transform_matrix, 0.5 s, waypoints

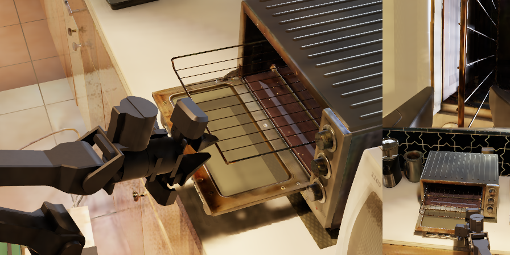R 280 107 155, 87 36 -34, 34 5 94, 33. Camera 73 -652 902, 17 73 -67, 97 -23 0
matrix: -0.353 0.342 0.871 0.280 0.932 0.054 0.357 0.107 0.075 0.938 -0.338 0.155; gripper: 0.033

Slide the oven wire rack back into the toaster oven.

matrix: -0.353 0.343 0.870 0.294 0.932 0.048 0.359 0.113 0.082 0.938 -0.336 0.152; gripper: 0.000
